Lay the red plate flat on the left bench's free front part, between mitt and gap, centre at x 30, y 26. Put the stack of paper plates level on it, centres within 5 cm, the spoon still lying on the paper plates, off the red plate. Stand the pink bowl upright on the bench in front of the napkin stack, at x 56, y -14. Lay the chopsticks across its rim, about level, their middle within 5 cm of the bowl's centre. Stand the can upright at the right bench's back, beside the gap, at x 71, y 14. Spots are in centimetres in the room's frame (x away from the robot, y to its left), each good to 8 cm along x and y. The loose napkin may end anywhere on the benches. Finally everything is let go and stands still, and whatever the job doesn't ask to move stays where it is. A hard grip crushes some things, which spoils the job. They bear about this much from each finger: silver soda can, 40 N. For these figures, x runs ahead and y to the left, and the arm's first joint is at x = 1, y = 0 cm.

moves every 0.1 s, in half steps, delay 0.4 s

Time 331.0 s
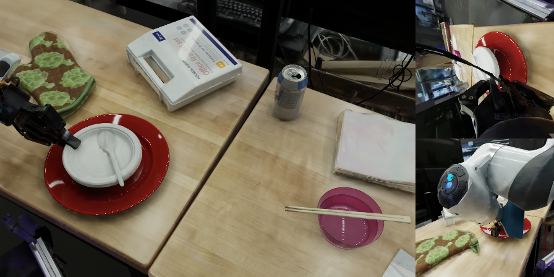C551 R432664378576560476443580518016e425546313

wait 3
R500502500
R500504500
R499512503500500504490
R499518503502500508490
R499526505505500511490
R498534508505498516490
R498536508505498516490
R501536506505498516490
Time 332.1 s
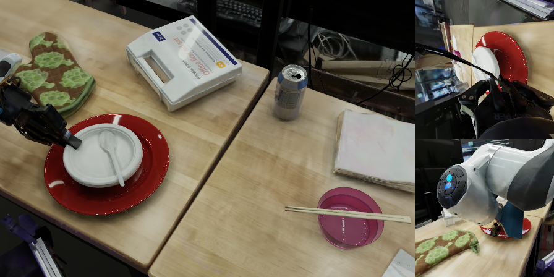C551 R432664378576561475442579518016e425546314

R502532503503498512490
R504526502503498512490
R503520501502498508514
R504516500502498508511
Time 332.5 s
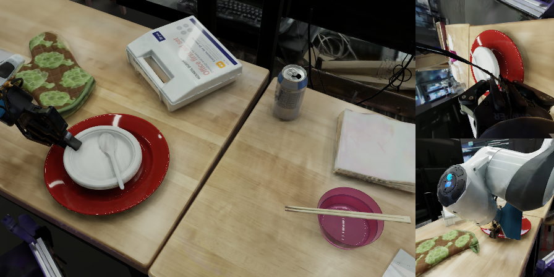C551 R431667379573564476439576520016e426546314

R504514500501498506511
R503514498501498506500
R503514498501498506500
R503510498501498506500
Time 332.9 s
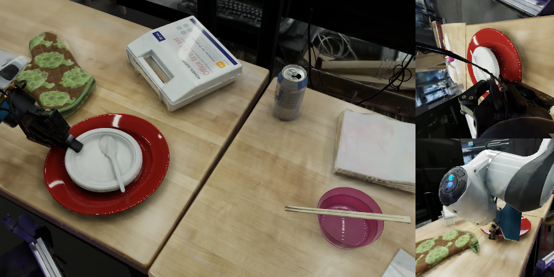C551 R431669380571566477437575521024e426546314

R503504498
hold
R502502496
R502500496
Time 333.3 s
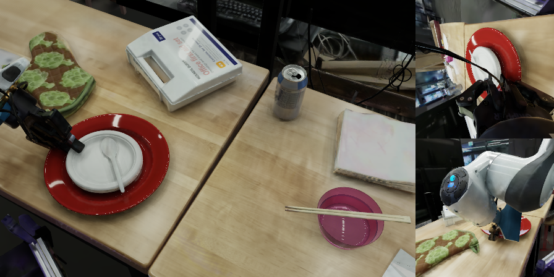C551 R431670380570567477436574521027e426546314

R501500495
R498498497
R495494499
R483486503
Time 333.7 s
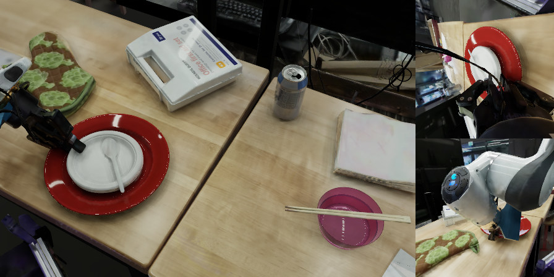C551 R431671380569569478435573521027e427546314

R474478507
R462462511
R457446517
R451418520500500496517
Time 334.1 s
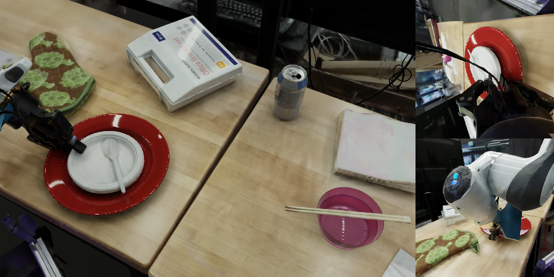C551 R432671380569569478435573521027e427546313

R449398519499500494517
R442372521499500494537
R440356520497500495527
R445354517498500497536
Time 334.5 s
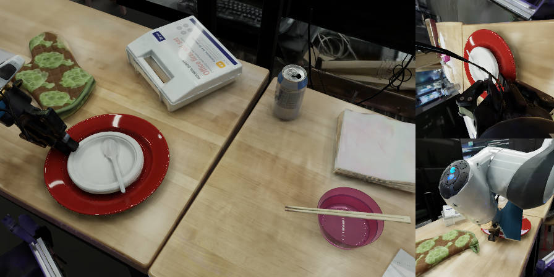C551 R427667381568570478433571521030e426545312

R448362515498502497527
R461392509498502497524
R469418507496502498515
R480450503495502496506
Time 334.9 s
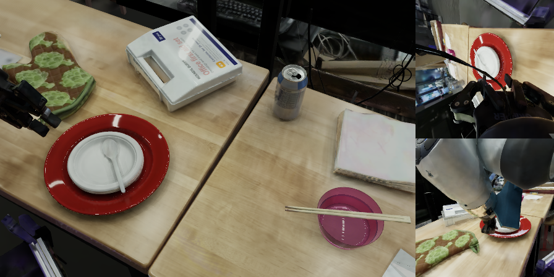C551 R419651384569569479434572521065e424543307

R487468501495502496500
R490478499495502496500
R490482499495502496500
R490482499495502496500
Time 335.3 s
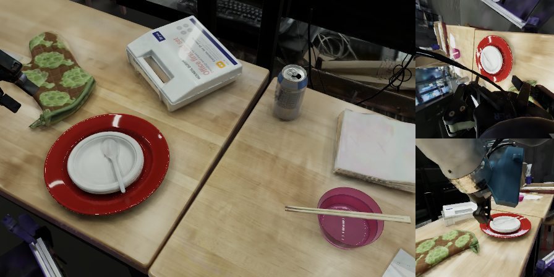C551 R415639385569570480433572521089e423542304

R490482499
R491486501
R492494502
R498500504
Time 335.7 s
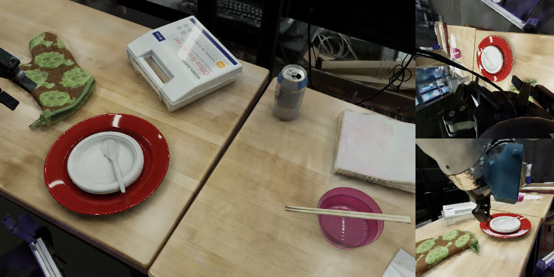C551 R415638385569569480434572521089e422542304

R501504502
R504504502
hold
hold
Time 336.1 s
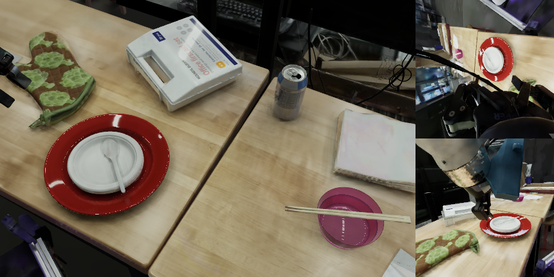C551 R413636385570568479435573520089e422542305

hold
hold
hold
hold
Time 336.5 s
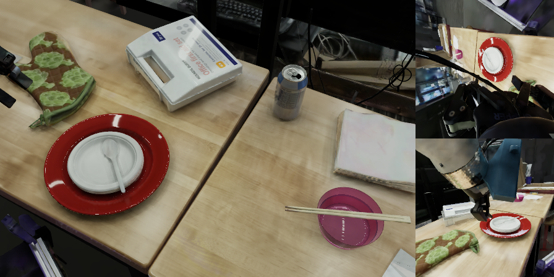C551 R414637385570568477435573520089e422543306

hold
hold
hold
hold
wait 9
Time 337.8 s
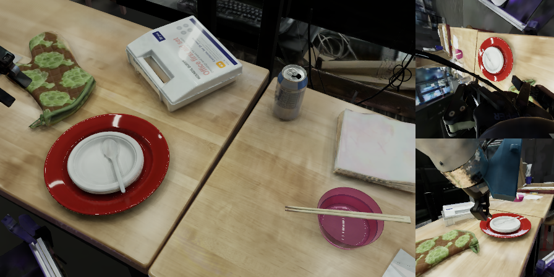C551 R414636385570568478435573520089e422543306

hold
hold
hold
hold
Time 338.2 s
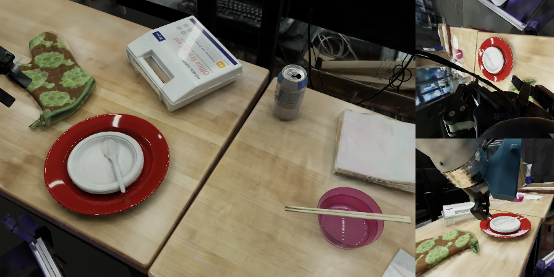C551 R414636385570568478435573520089e422543305

hold
hold
hold
hold
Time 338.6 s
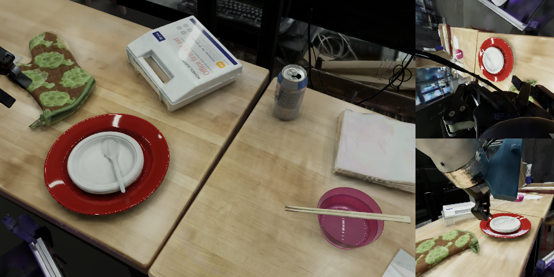C551 R414636385570568478435574520089e422543305

done
